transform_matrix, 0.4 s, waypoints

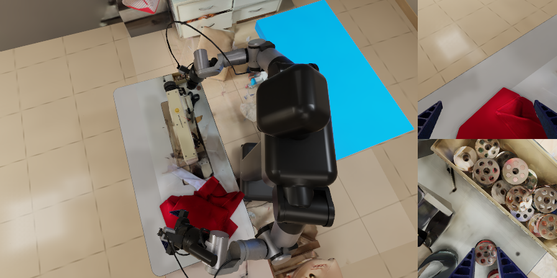R 398 -445 20, 32 -16 -93, -44 -90 0, 25. L 437 330 202, 78 -20 -59, -26 -97 -2, 103. Camera 260 203 1123, 2 -27 -96, -100 -5 0
right matrix: 0.835 -0.444 0.324 0.398 -0.414 -0.896 -0.161 -0.445 0.362 0.000 -0.932 0.020; gripper: 0.025
left matrix: 0.569 -0.260 0.780 0.437 -0.170 -0.965 -0.198 0.330 0.805 -0.020 -0.593 0.202; gripper: 0.103

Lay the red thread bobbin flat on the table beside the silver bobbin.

right matrix: 0.842 -0.432 0.323 0.396 -0.404 -0.902 -0.154 -0.446 0.358 -0.001 -0.934 0.017; gripper: 0.000
